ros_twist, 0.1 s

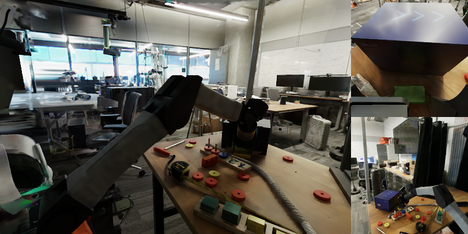R 635 -14 27, 71 39 -58, 47 -88 -2, 74. Camera -2 -329 316, 64 74 -22, 76 -65 1

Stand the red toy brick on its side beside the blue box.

twist: {linear: {x: -0.004, y: 0.007, z: 0.064}, angular: {x: 0.04, y: -0.08, z: -0.06}}
gripper: {position: 0.074}
